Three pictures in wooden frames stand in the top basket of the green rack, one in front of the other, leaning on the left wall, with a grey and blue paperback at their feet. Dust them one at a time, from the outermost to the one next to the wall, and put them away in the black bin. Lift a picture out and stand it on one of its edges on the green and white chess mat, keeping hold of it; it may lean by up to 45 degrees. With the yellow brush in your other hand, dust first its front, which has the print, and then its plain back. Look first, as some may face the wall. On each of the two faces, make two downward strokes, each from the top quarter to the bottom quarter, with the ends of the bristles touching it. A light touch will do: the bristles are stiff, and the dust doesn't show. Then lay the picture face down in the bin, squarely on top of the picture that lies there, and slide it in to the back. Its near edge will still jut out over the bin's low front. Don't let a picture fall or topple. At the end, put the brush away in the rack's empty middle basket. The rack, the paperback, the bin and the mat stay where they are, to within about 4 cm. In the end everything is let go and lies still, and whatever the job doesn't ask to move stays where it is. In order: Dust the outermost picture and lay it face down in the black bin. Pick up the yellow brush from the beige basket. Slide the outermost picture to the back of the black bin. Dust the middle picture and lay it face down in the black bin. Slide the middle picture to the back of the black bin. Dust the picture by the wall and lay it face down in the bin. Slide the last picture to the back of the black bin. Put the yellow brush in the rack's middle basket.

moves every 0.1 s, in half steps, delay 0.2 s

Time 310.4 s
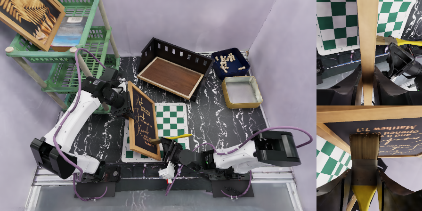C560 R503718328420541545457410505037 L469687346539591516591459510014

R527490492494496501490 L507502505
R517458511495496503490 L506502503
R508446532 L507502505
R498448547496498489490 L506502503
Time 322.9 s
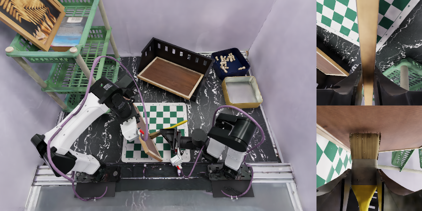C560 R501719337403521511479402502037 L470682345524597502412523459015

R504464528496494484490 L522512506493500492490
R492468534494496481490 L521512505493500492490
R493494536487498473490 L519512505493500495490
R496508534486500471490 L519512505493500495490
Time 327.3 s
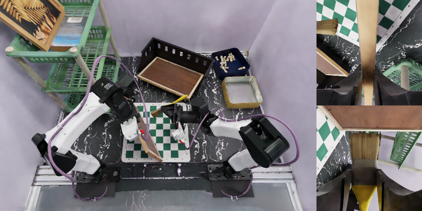C560 R505704363406533513467406499037 L471682346523597500411521459014

R607546475468518492490 L516438512510492476490
R608558468466522496490 L516424516516488471490
R605562463463522500490 L520412523521486463490
R599564459463522504490 L521408525523484460490
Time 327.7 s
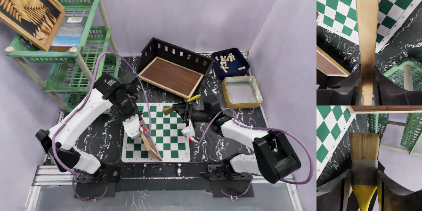C560 R522704363409535522467406511037 L472679348525597502412523458014

R595566457461524508490 L522400531529482454490
R591568454458526512490 L527386536534480447490
R572564453461522512490 L529388536535482448490
R562562454462520514490 L533378543541482441490
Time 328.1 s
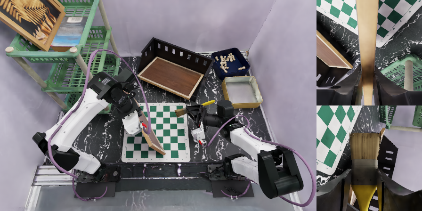C560 R536709362412534532474407525037 L472674350531594511417533454014

R554562452462520514490 L539372549544480439490
R539556458467514511490 L539362558547478433490
R521548463473506508490 L541356562553478430490
R503540469478500505490 L541354566554478429490
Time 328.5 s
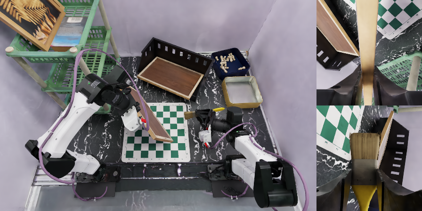C560 R545712360414532540482408535037 L473666355543587526428550452014

R501540470478498505490 L542352568554478429490
R500538470480500504490 L538368557547484440490
R502538471481500503490 L536362560550482438490
R502534474483500502490 L530356563554480436490
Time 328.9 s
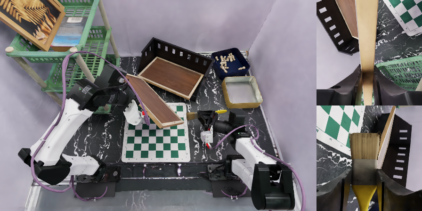C560 R545713359413531538483408537037 L475659359552576539441565453014

R502522483489500501490 L525364553550484442490
R502508495 L525348557556484439490
L521352546552488446490
L522346552557486441490
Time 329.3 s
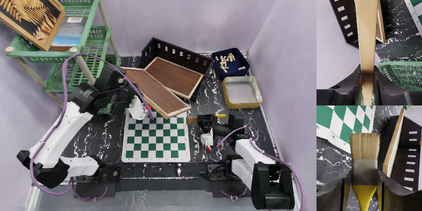C560 R545717355413533536484412544037 L477657364556567549452575454014

L518352540551490447490
L516358532546492452490
L517350534552490449490
L514354529549492452490
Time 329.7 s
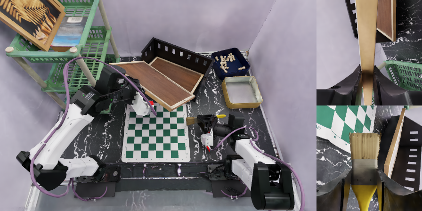C560 R545717355413533536484412544037 L479655369558558557460581457014

L518350536555490447490
L514348529552492449490
L514350525551496451490
L512348514547500456490
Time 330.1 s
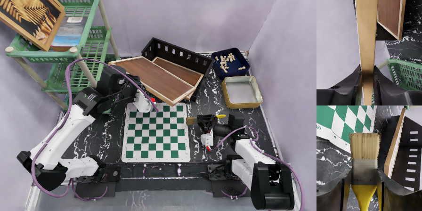C560 R545717355413533536484412544037 L479655373557552564468586460014

L509348509545502457490
L507352505544502460490
L506354503542502461490
L514362513545500457490
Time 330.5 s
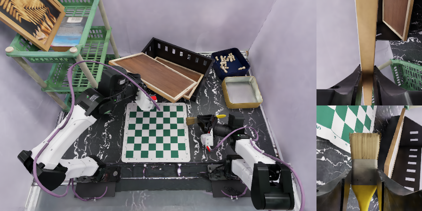C560 R545717355413533536484412544037 L479653374558549566470587461014

L520378528547496456490
L528412539539496463490
L530452543530496472490
L522490536520498482490
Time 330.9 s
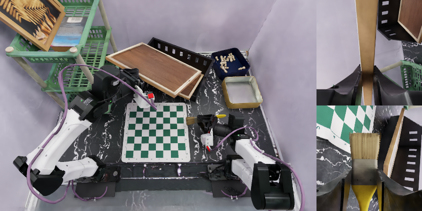C560 R545717355413533536484411543037 L480643374562531572483595473014

L517508527517498486490
L513500523516498487490
L508490514516500487490
L505470509519500485490
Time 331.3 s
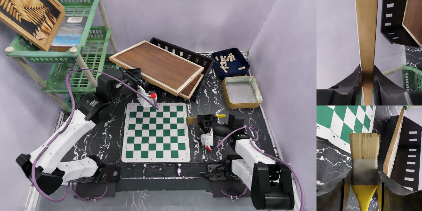C560 R545717355413533536484411543037 L481652376562534571482594470014

L504462507521500484490
L506464506522500486490
L506464511520498487490
L507468512518498488490
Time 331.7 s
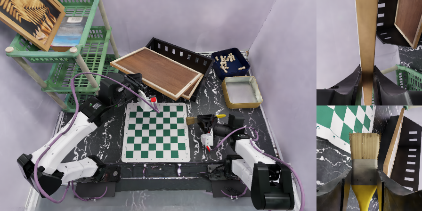C560 R545717355413533536484411543037 L481655375561535571482594470014

L508468514518498488490
L507468512518500488490
L507466512517500486490
L507458512519500485490
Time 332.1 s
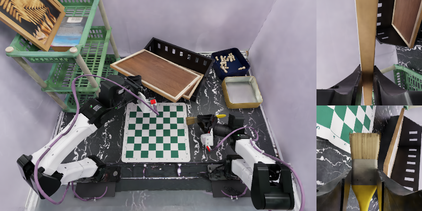C560 R545717355413533536484411543037 L480658375561536570481593469014

L508452514519500485490
L510450515522500486490
L510450515522500486490
L510450515520500487490
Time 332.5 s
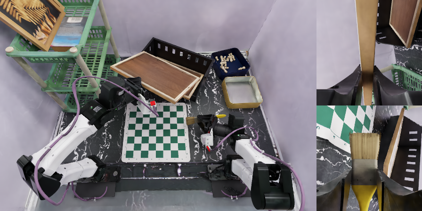C560 R545717355413533536484411543037 L480659374561537570480593468014

L509450516520498487490
L508450514520498487490
L509454513518500488490
L507460512515500490490
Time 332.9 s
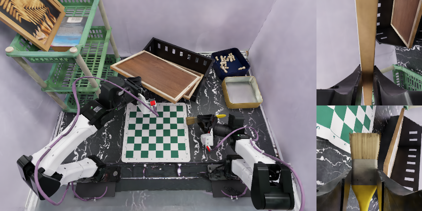C560 R545717355413533536484411543037 L480658375562534571482594470014

L505470509511500491490
L505480504508500493490
L504488503
L503496501
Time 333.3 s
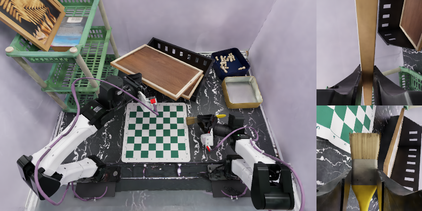C560 R545717355413533536484411543037 L481653376563527573487596476014

hold
L500506500
L500508500
L498506501
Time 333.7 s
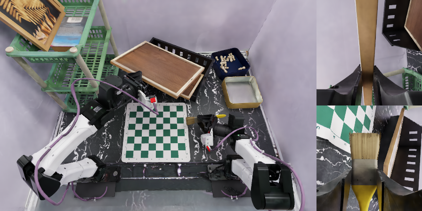C560 R545717355413533536484411543037 L481652376563525573488597477014

L500506500
L500504500
L500504500
L500504500
L498504501
L500504500
L505492518511498494490
L510478535522494486490
L512502551522490486490
L511526560519486489490
L505544563514484492490
L499528548511486494490
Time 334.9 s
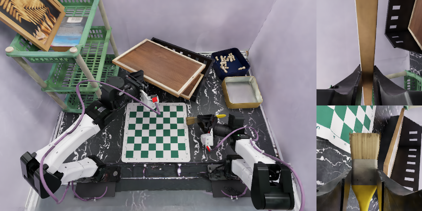C560 R545717355413533536484411543037 L484657382562520576491598482014

L500526546512488493490
L506522544514490492490
L512534551514492492490
L509526541511492494490
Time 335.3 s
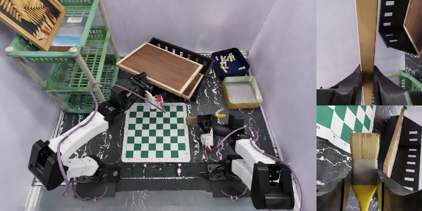C560 R545717355413533536484411543037 L485666387559520578491598482014

L510536538509494495490
L510536538509494495490
L517540543511496494490
L514532538509496495490
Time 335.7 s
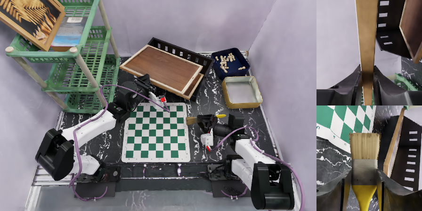C560 R545717355413533536484411543037 L488675392557521579491598481014

L511540537507496496490
L510542538507496496490
L511546544509494495490
L506532536507494496490
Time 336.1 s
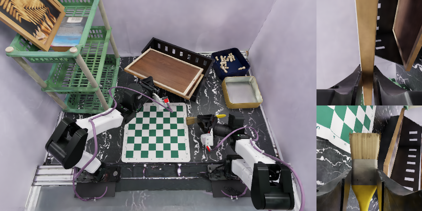C560 R545717355413533536484411543037 L491686396557522579490597480014

L502538533506494499490
L502540533506496499490
L507548542505496497490
L503538535504496500490
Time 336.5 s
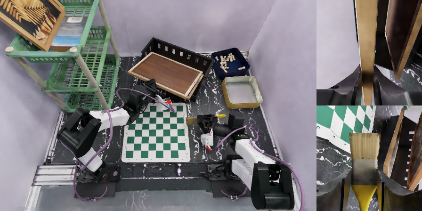C560 R545717355413533536484411543037 L494695400556524579489597479014

L503542535503496501490
L507534537504496500490
L509516536509496495490
L508514539510496497490
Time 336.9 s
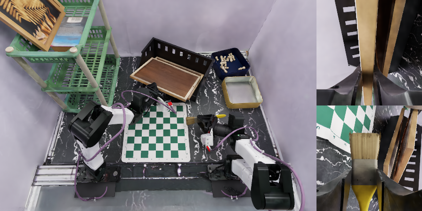C560 R545717355413533536484411543037 L495708403555529579486596474014

L507512537507496496490
L504518532504498498490
L500526525500498500490
L493536513492498507540
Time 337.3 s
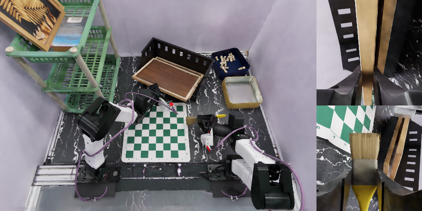C560 R545717355413533536484411543037 L497712407554527579487596476014

L489550504485498510540
L485558497481498515540
L479578491474498519523
L473584481472498520519
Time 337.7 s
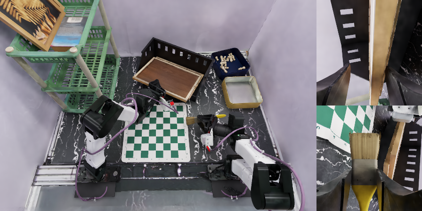C560 R545717355413533536484411543037 L497711408555523580489597479058

L469586474470498521512
L459578450472498520500
L447570429472498520500
L453558435476498518500
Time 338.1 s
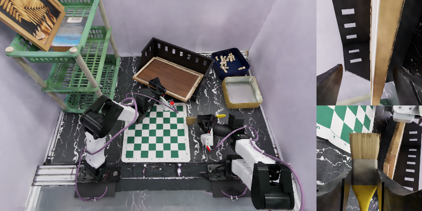C560 R545717355413533536484411543037 L496713407554525580488597478073

L467536457483498514500
L481534474483498511500
L499546469483498511460
L512550464483500511460
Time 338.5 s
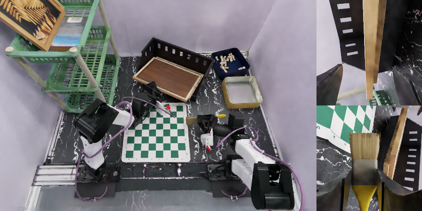C560 R545717355413533536484411543037 L492711402554526580488597477073

L522546461487500509460
L521546463487498509474
L511550471484496509479
L504556477483496511490
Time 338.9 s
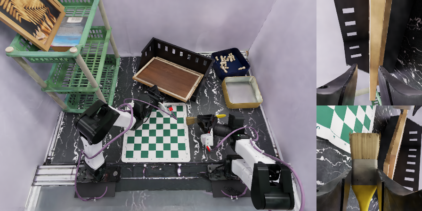C560 R545717355413533536484411543037 L498709399555522580489598481014

L501560481482496512500
L498562483482496512500
L497558490483496511500
L497552495484498509500
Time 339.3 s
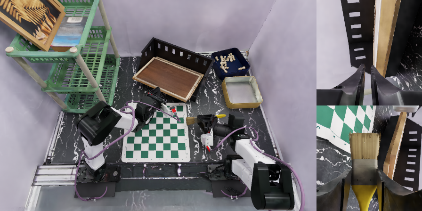C560 R545717355413533536484411543037 L499707397555519581491598483009

L495554496483498511500
L495560496482498512500
L495564496480498513500
L495564496480498513500
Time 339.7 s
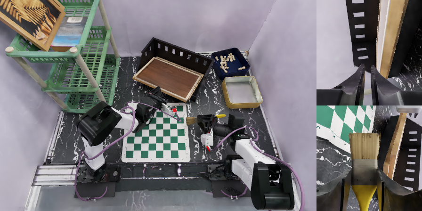C560 R545717355413533536484411543037 L500706397555517582492599485009

L495566496480498513500
L494566494478498514500
L494564494481498515500
L494552494483500514500
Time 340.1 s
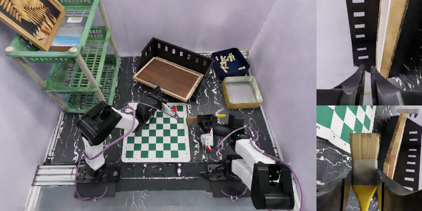C560 R545717355413533536484411543037 L500707398554518582492598484009

L496540493486500512500
L496532493489500509500
L497522495492500507500
L498514496496500505500
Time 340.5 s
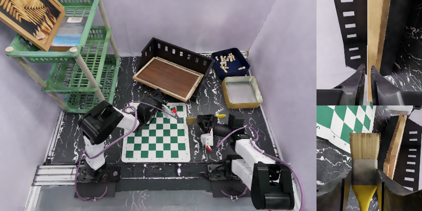C560 R545717355413533536484411543037 L499712397553524581489597478009

L499508498
hold
hold
hold
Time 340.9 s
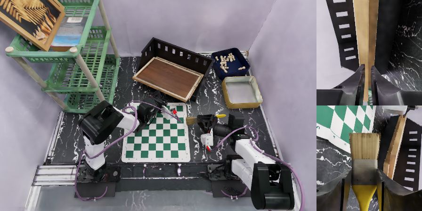C560 R545717355413533536484411543037 L499714397552528581487596476009

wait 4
L500496500
L500496500
L500496500
L497494511
L494490522500502500500
L501496536
L511504544
L517516552
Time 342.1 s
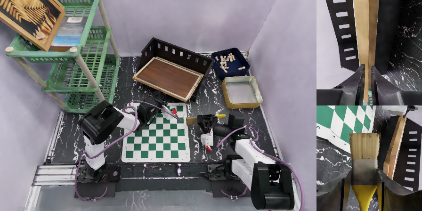C560 R545717355413533536484411543037 L500713399552526581488597477009

L523526554496504505500
L520520544497504504500
L513516532
L504512516497504504500
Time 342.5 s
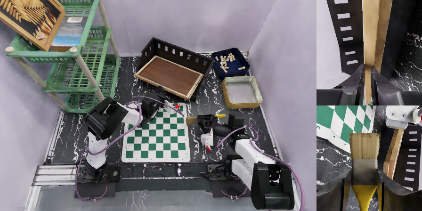C560 R545717355413533536484411543037 L503715407552525582489597477009

L500508509497504504500
L491500496497504504500
L483492482497504504500
L477484471496504502540
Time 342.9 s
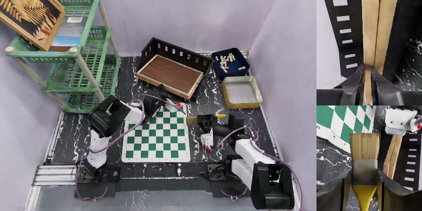C560 R545717355413533536484411543037 L504715407552525582489597477009

L472474463495504498540
L476456461494504494540
L480446463493506488522
L481452462490506485518
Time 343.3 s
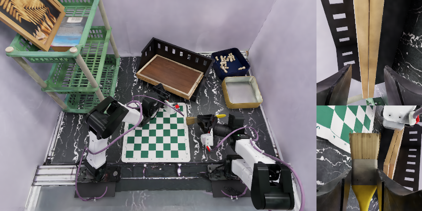C560 R545717355413533536484411543037 L501713404552527581488596476056

L482464460484506484508
L482470460481506483500
L480472461478506480500
L480472461477506479500
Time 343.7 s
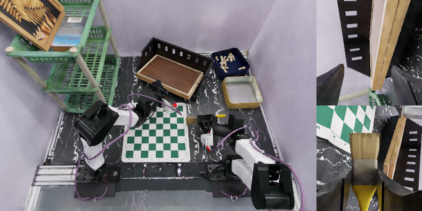C560 R545717355413533536484411543037 L499705399555525580495596473069

L479472461476506477500
L477474462476506477500
L474476462474506478500
L474476462473506476500
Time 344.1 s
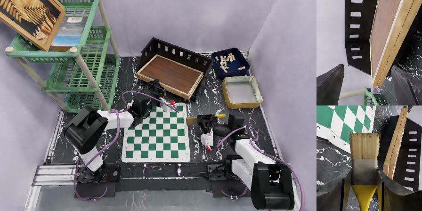C560 R545717355413533536484411543037 L498698396558524578504595468069

L476476461473506476500
L476478461473508476500
L476482461473508476500
L475482459472508474500
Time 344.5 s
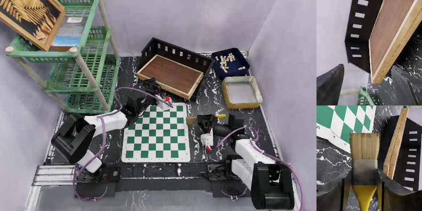C560 R545717355413533536484411543037 L495690392562521575517590461069

L475482459472508474500
L477480458472508474500
L475480459472508474500
L475480459472508474500
